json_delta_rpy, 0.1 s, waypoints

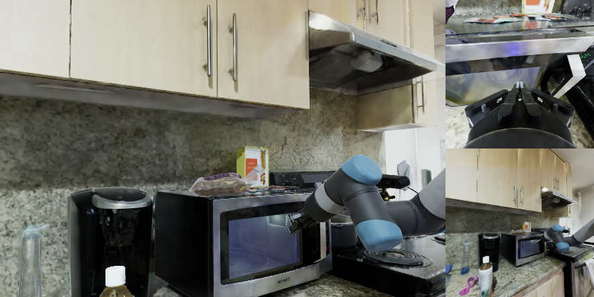R 572 -347 195, 67 -47 -58, -58 -82 0, 1. Camera 332 536 373, 47 -88 6, -88 -47 -1

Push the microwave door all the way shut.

{"arm": {"position": {"x": 6.2, "y": -4.1, "z": 1.0}, "rotation": {"roll": -0.1, "pitch": -0.1, "yaw": 0.1}, "grip": 0.00}}
